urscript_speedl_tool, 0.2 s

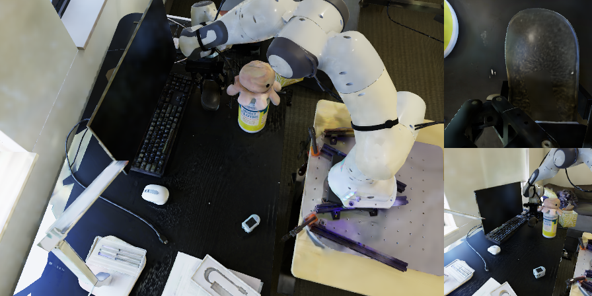R -56 1113 784, 5 93 -35, -98 11 16, 71. Camera 1161, -1 90 44, 100 1 0

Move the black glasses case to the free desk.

speedl(in_tool([-0.001, -0.001, 0.006, 0.00, 0.00, -0.02]), a=5)
rq_move(163)
